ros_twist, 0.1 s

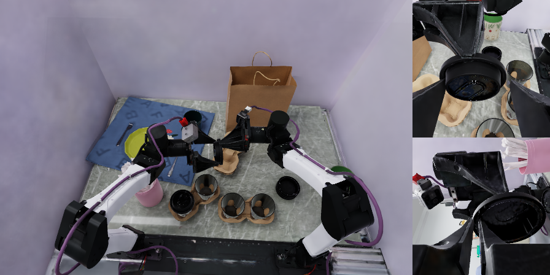R 294 5 299, -1 100 -2, -10 -2 -99, 9. L 272 34 274, 14 -99 -2, -99 -14 4, 86. Camera -120 39 935, 56 3 -83, 5 -100 0

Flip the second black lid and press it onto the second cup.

right_twist: {linear: {x: 0.000, y: 0.000, z: 0.000}, angular: {x: 0.00, y: 0.00, z: 0.00}}
right_gripper: {position: 0.007}
left_twist: {linear: {x: 0.000, y: 0.000, z: 0.000}, angular: {x: 0.00, y: 0.00, z: 0.00}}
left_gripper: {position: 0.087}
